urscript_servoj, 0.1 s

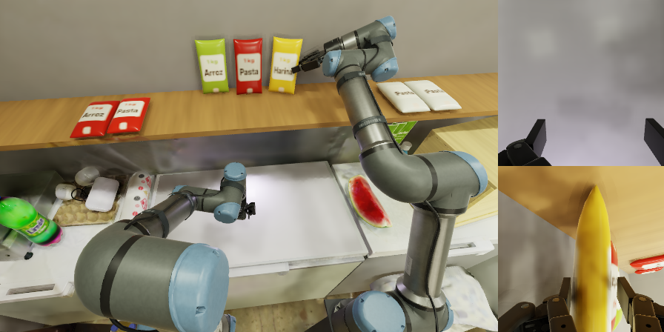R joints -85 -122 -41 -80 148 -230, 743 -147 576, 17 86 -48, -95 27 14, 44. L joints -102 -94 -126 -50 90 174, 397 89 86, 0 0 -100, 12 99 0, 87. Camera -97 59 973, 66 -2 -75, -4 -100 0
servoj([-1.4869, -2.1292, -0.7182, -1.3891, 2.5765, -4.0157]) # right
rq_move(127) # right
servoj([-1.7731, -1.6457, -2.2004, -0.8696, 1.5706, 3.0434]) # left
rq_move(1) # left

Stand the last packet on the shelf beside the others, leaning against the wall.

servoj([-1.4887, -2.1258, -0.7209, -1.3898, 2.5750, -4.0170]) # right
rq_move(129) # right
